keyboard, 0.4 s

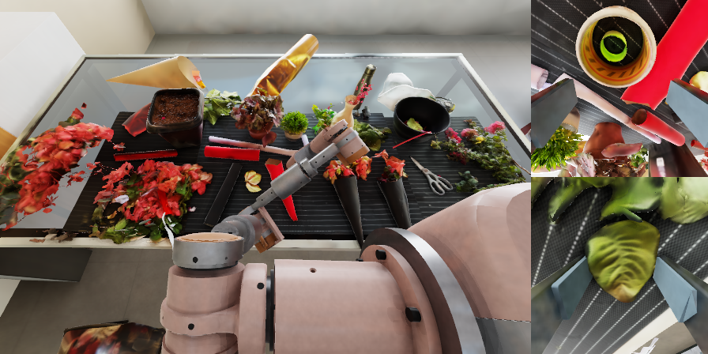R 866 743 235, 0 100 0, 54 1 -84, 55. L 108 657 428, -20 94 26, -79 0 -62, 78. Camera 757, -1 87 50, 100 1 0

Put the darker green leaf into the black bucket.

R> a3 r30 w3 q1 x4 L> x1
